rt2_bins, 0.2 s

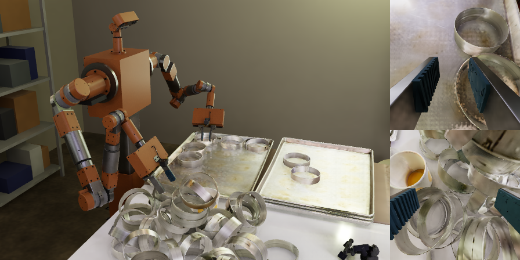R 394 -393 165, 58 1 -82, 0 -100 -1, 88. L 314 281 81, 13 -70 -71, -98 -17 -1, 31. Camera 948 -1611 853, -32 88 -34, 94 34 0

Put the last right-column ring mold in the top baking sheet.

0 128 128 128 128 128 128 0 128 130 108 128 129 128 163
